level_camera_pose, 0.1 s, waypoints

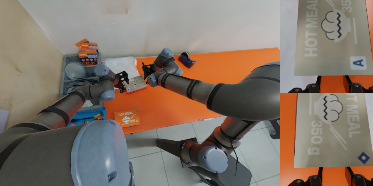R 112 737 425, -32 94 -13, -37 0 93, 41. L -67 737 350, 32 94 13, 37 0 -93, 40. Camera 777, 8 92 39, 100 -9 0
R528684356468594487463500593041 L483684337532594513537500407040

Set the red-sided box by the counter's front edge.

R528681356468594487462500592040 L483680337531594513537500407040
